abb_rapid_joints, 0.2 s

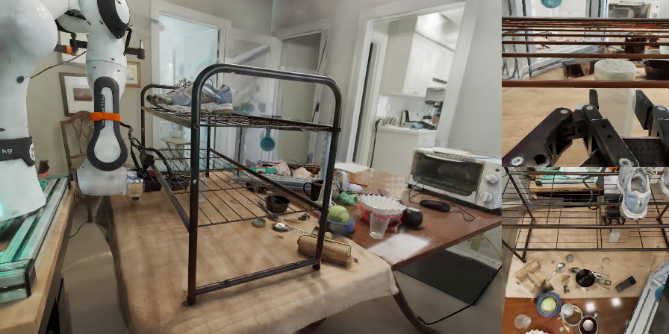R joints 61 55 -6 -136 -122 92 11, 448 236 80, 100 -1 -7, -1 -100 0, 41. Camera 201 -661 358, 45 86 -23, 89 -45 7
MoveAbsJ [61.5,54.9,-6.0,-135.9,-122.3,91.9,11.0], vmax, fine, tool0;
g_MoveTo 41.0;

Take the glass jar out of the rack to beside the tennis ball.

MoveAbsJ [61.7,54.8,-6.0,-135.8,-122.2,92.1,10.8], vmax, fine, tool0;
g_MoveTo 0.9;
